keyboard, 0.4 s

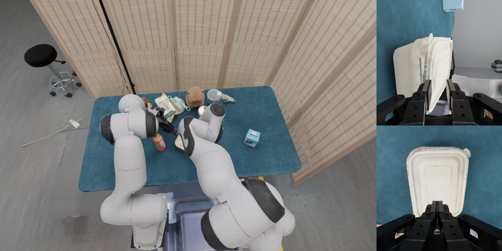R 46 977 500, -23 97 13, -49 0 -87, 1. L -88 1076 574, 84 27 -46, 24 -96 -14, 20. Camera 1171, 0 87 50, 100 0 0

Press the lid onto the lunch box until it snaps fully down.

R> x1 L> a9 r3 w5 i1 j2 x1
